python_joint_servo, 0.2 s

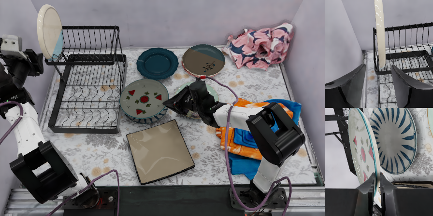R joints 35 101 51 20 -10 74, 353 19 114, 60 62 -49, -20 -48 -85, 6. L joints 35 78 65 13 39 6, 406 468 350, 100 -5 -1, -5 -99 -10, 43. Camera -185 18 964, 52 2 -86, 0 -100 -2
right.servo_j([0.608, 1.767, 0.891, 0.350, -0.171, 1.297])
right.gripper.move(0.006)
left.servo_j([0.611, 1.367, 1.128, 0.222, 0.678, 0.111])
left.gripper.move(0.043)

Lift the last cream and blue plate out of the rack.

right.servo_j([0.610, 1.810, 0.856, 0.458, -0.107, 1.295])
right.gripper.move(0.000)
left.servo_j([0.588, 1.393, 1.175, 0.127, 0.657, 0.098])
